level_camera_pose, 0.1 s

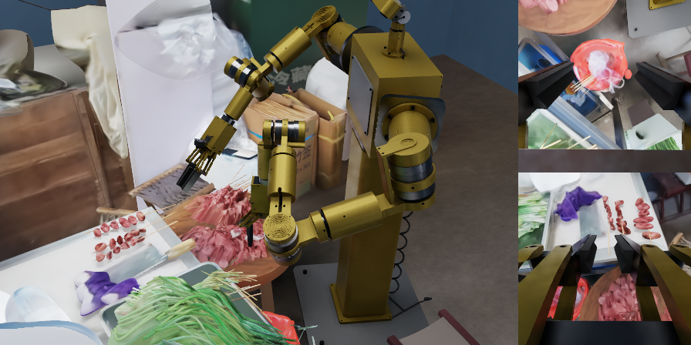R -222 1055 1476, -56 69 -45, -48 17 86, 25. L 20 1149 1313, 0 100 0, 100 0 -10, 77. Camera 1369, 0 56 83, 100 0 0
R444764619444569455452517586025 L505787578500600500600500490077

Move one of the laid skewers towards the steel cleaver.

done
